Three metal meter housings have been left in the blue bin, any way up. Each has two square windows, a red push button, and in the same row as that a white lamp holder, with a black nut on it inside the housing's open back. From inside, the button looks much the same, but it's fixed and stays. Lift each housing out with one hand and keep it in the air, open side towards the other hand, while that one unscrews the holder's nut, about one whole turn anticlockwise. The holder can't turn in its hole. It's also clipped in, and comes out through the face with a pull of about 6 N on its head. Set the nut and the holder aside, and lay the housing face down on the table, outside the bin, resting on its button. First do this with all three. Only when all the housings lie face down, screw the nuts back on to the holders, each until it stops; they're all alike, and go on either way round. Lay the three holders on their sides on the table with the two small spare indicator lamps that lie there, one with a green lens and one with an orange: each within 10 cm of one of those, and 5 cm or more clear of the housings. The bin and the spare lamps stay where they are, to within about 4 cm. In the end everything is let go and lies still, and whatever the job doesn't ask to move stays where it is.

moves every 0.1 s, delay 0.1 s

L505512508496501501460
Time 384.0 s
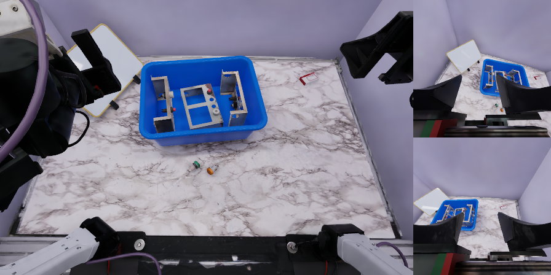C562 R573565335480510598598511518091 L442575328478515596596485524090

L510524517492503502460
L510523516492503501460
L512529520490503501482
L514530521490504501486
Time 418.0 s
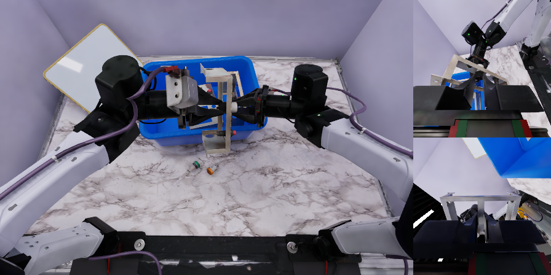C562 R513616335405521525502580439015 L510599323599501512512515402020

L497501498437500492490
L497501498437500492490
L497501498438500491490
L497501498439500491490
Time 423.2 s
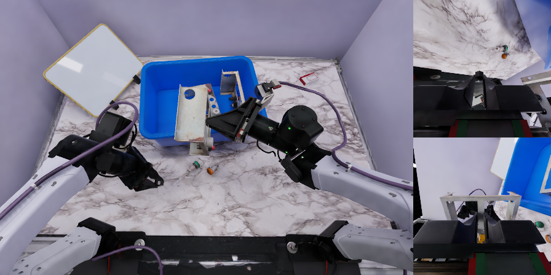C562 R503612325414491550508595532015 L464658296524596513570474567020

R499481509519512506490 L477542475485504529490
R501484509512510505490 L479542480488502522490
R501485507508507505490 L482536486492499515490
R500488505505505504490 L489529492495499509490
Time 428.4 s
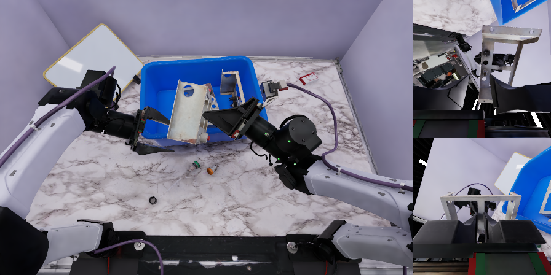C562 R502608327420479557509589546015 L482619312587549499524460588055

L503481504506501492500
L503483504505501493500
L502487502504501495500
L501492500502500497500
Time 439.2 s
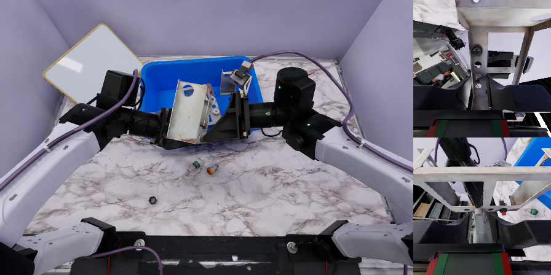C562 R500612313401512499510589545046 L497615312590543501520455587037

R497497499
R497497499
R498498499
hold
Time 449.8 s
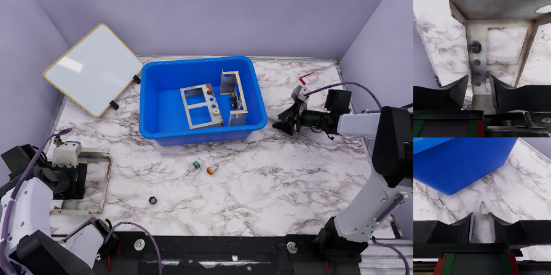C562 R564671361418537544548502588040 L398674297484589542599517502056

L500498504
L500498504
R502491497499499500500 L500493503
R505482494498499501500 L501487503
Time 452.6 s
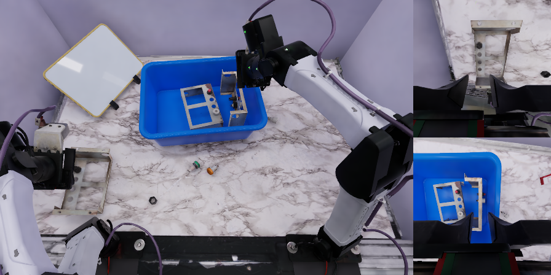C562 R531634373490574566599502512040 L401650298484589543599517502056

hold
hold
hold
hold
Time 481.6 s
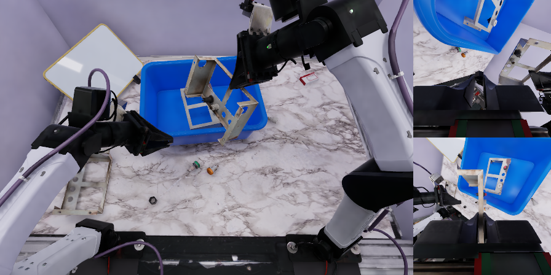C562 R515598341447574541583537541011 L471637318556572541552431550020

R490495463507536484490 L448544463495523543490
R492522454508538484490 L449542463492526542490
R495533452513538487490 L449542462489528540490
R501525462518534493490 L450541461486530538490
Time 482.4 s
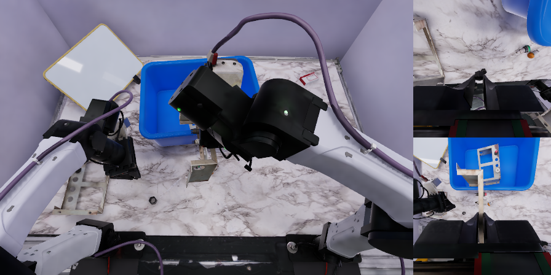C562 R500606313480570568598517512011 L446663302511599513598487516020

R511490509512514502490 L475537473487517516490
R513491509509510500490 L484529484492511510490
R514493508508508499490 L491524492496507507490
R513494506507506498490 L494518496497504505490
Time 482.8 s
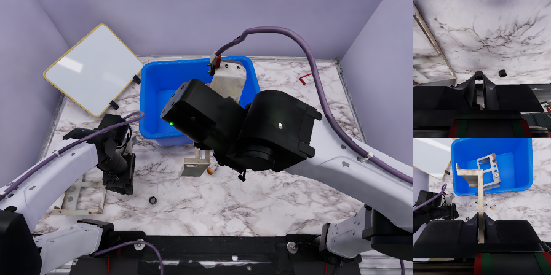C562 R500605314482566573598520506011 L441673296502600503600498504020

R513495505506506498490 L496514496497503504490
R512493504506505498490 L496508495497502504490
R510494503505504499490 L496505494497502504490
R508496503503503498490 L496502492496502504490
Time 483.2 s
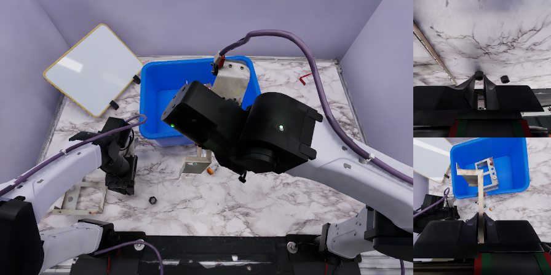C562 R502604315485563577598519503011 L441676297502600504600498503020

R505500502 L496501491495502504490
R502502501 L496501490495502504490
R501503500 L496501489495502504490
R500503500 L496500490495502503490
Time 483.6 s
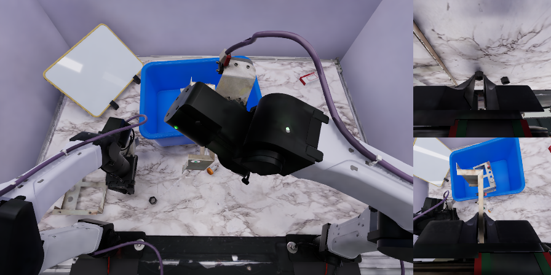C562 R504603315487561578598518501011 L441676297501600505600499502020

R499502500 L497500490495501502490
R498502500 L497500491496500501490
R498501500 L499500495
R497501501 L500499497
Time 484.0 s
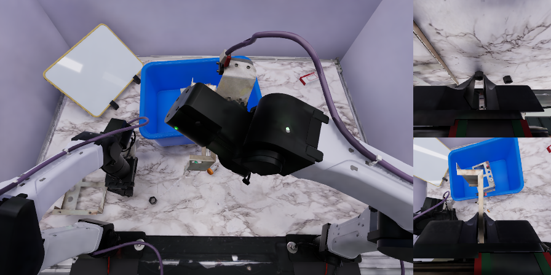C562 R504603315488562578598517501011 L440677295499600501600501501020

R497501501
R497501501
R497500501
R498499500
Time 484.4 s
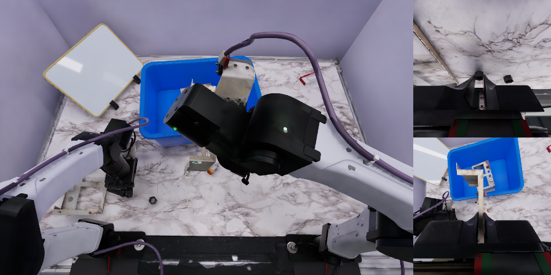C562 R504604315488562578599517501011 L440676295499600501600501501020

R498498500
hold
hold
L500500501500500500536
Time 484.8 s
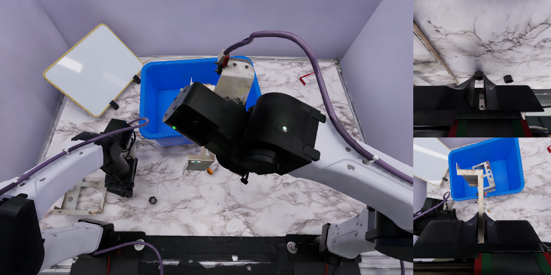C562 R503603315488562578598518501011 L440677295499600501600501501020

L500500501500500500536
L500500501500500500534
hold
hold
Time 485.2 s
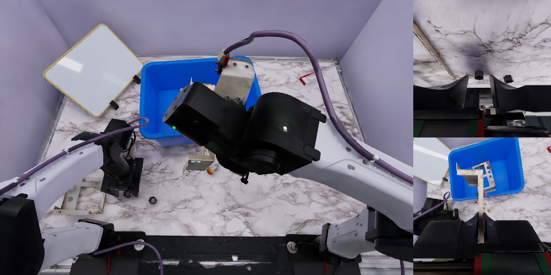C562 R503603315488562578598518501011 L440677295499600501600501501055

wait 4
L500488500
L500477499
L507460506505496495500
L514447516511493489500
L525447523517487480500
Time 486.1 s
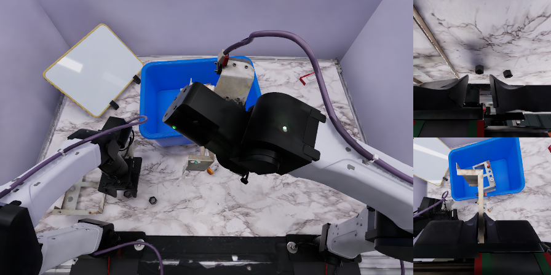C562 R503604315488562578598518502011 L440669295500600503600500502056

L534454524520482473500
L539460526520481467500
L543461531522481464500
L544459539524484462500
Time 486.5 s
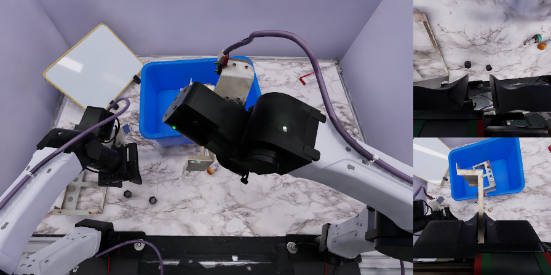C562 R503604315488562578598518502011 L449657301523595523595473516056

L545458543525486460500
L546456543524490459500
L546453545524493458500
L546446546525498457500
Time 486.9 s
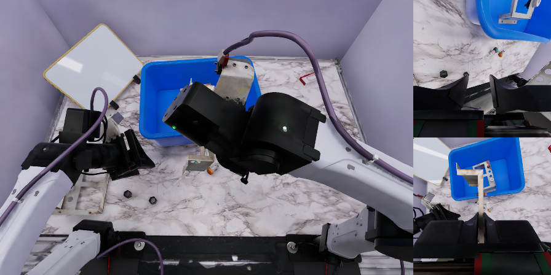C562 R503604315488562578598518502011 L460648310548576544578440519056

L546440547527502456500
L546437545527507458500
L546435543527511459500
L542442536523514465500
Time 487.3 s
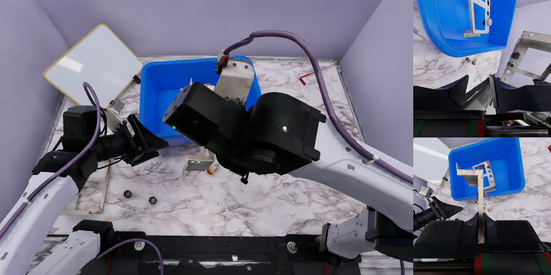C562 R503604315488562578598518502011 L472638322570546555549414509056

L539448527520516470500
L532455518517514476500
L525461511514512481500
L516469504512509487500
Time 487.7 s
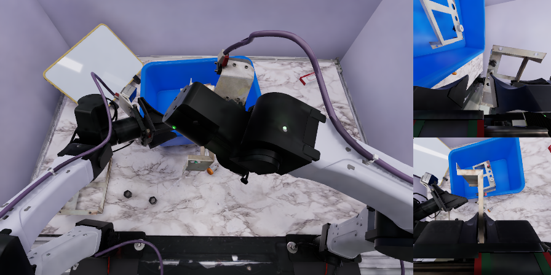C562 R503604315488562578598518502011 L482630330583523551528404498056

L510475500510507491500
L506481498509505494500
L505485498508504496500
L504489498506503497500
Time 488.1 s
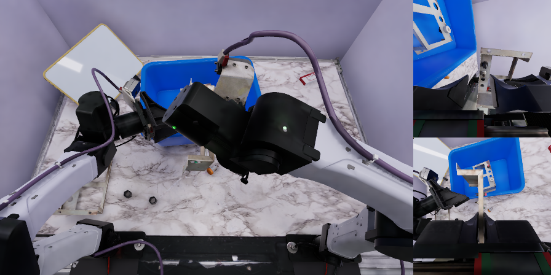C562 R503604315488562578598518502011 L484626330586516549522403494056

L504492498505503498500
L503493498505503498500
L502495498504502499500
L501497499
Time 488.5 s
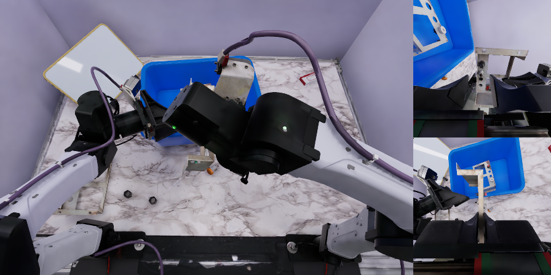C562 R503604315488562578598518502011 L484624330587512547519402490056

hold
hold
hold
hold
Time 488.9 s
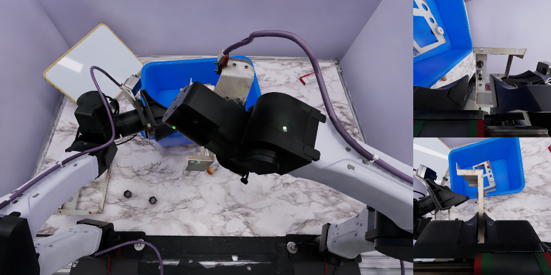C562 R503604315488562578598518502011 L485623330588511547519403488056

hold
L512502497501500500500
L522503495
L528503494503500500500
L519500500503498500500
L511499507503495500500
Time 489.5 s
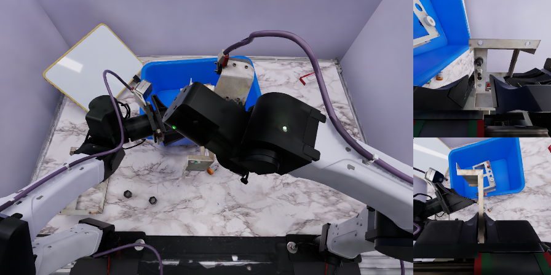C562 R503604315488562578598518502011 L493625325590511542518403486056

L507500510502494500500
L505500509501495500500
L502500508500496500500
L499500507500496500500
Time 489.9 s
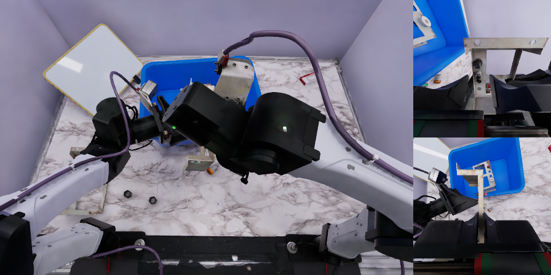C562 R503604315488562578598518502011 L495625326589511544519403485056

L499499507500497500500
L503500506
L507500506
L510500505
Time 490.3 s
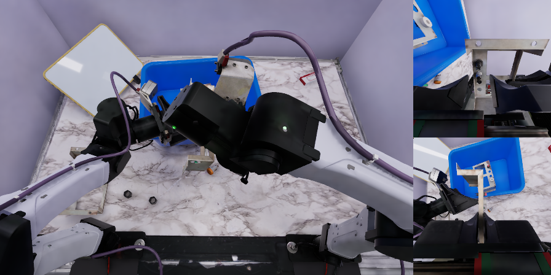C562 R503604315488562578598518502011 L495626326589512545520403486056

L510499505
L508497506502498499500
L507496507502497499500
L507495507502497499500
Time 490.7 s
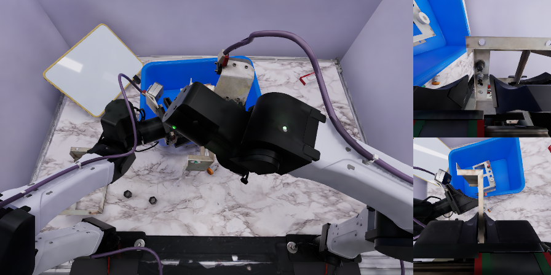C562 R503604315488562578598518502011 L499627326589512544520403487056

L507495506502498499500
L505494506502498499500
L503494506502498499500
L501493506503498499500
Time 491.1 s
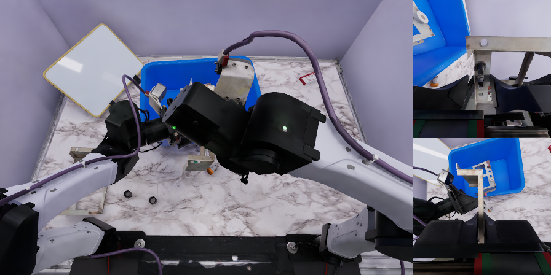C562 R503604315488562578598518502011 L500628326589512545520403488056

L501492505503498499500
L500493505
L501493505
L501494504
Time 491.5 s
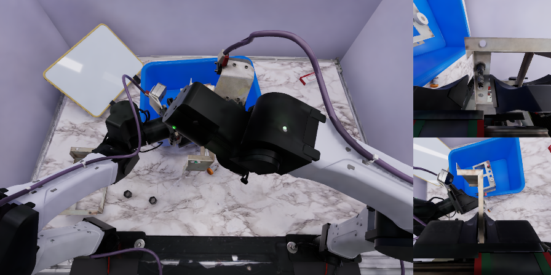C562 R503604315488562578598518502011 L500627327588512546520403487056

L501494504
L501495503
L500495502
L500495502
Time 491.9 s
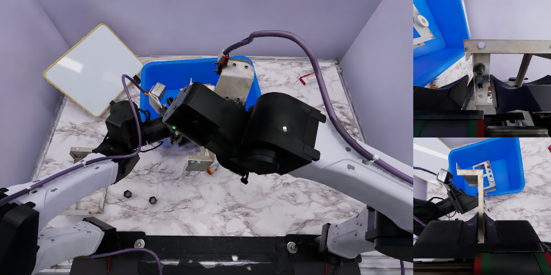C562 R503604315488562578598518502011 L500627327588511547520403486056

L500496501
L500498501
hold
hold
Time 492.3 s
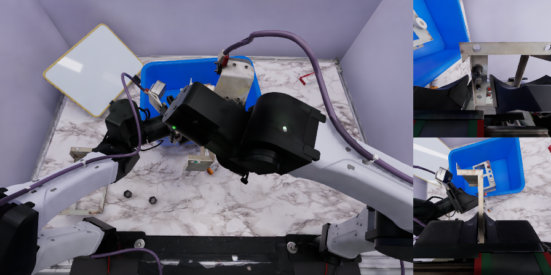C562 R503604315488562578598518502011 L501626327588510547519403485056

L500500500500501500460
L500500500500500500460
L500500500500500500460
L499501500500500500464
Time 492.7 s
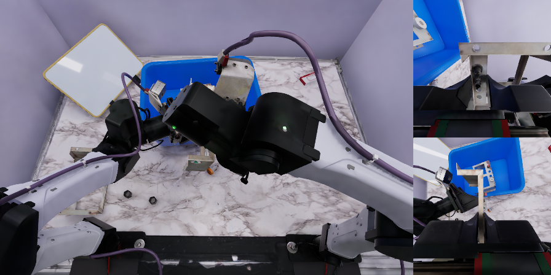C562 R503604315488562578598518502011 L501626327588510546519403485036

L499500500500500500464
L499501500500500500464
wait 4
R500500500500500500528
R500500500500500500528
R500500500500500500525
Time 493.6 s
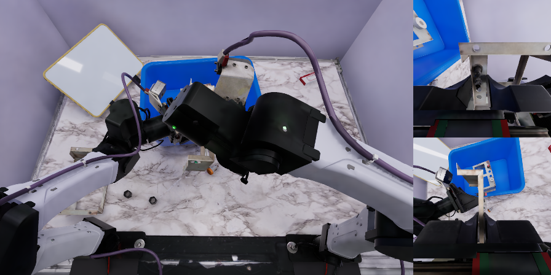C562 R503603315487562578598518502036 L501626328588511546519403486036

hold
R502501499 L500498499
R502501499 L500498499
R502501499 L500498499
R502501500 L500498499
R502501499 L500498499
R503498499 L500498499
R503494498 L499498500
R506482495
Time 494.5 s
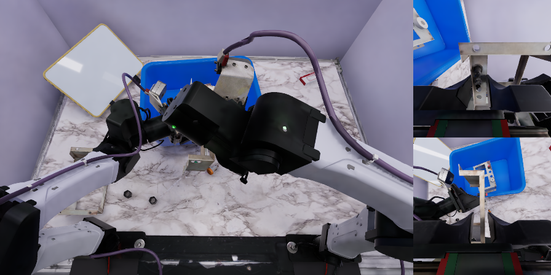C562 R503603315487562578598518502038 L501626328588511547520403486036

R508471492
R518482493495485502500 L500498499
R528500493489470504500 L500498499
R539520497487459507500 L500498499
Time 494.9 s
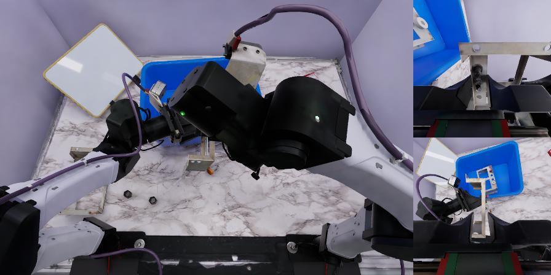C562 R507598314481564575598520508038 L501626328588511547520403486036

R538515503489455515500
R517513502498451520500
R498516501504447521500
R484520502512445520500
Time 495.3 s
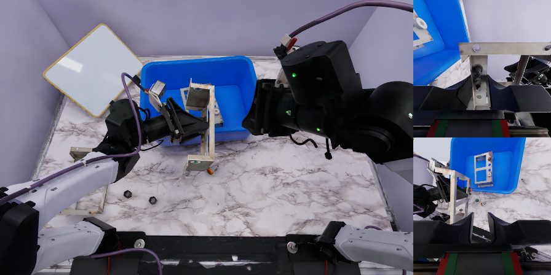C562 R527604318454566559589534531038 L501626328588510547519403485036

R481518504517446521500
R483513505525448523500
R486506504531450524500
R484503504537453524500
